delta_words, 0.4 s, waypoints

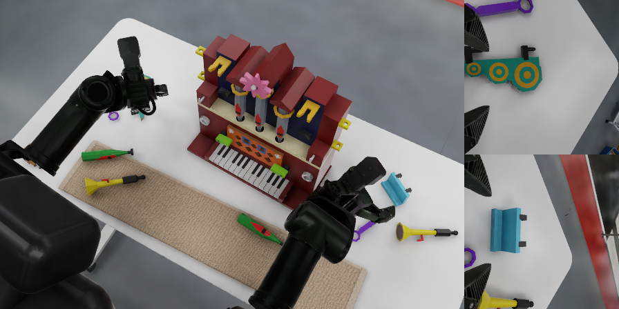R 376 1158 545, 74 57 35, 42 1 -91, 87. L -240 1161 836, -8 84 53, 98 -3 20, 73. Camera 1204, 0 87 49, 100 0 0

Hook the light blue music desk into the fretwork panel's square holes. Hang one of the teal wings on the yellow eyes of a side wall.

R right 14 down 1 away 6 tipaway 0 open 2 L left 12 down 5 away 41 tipnear 3 ccw 7 tipleft 2 open 6
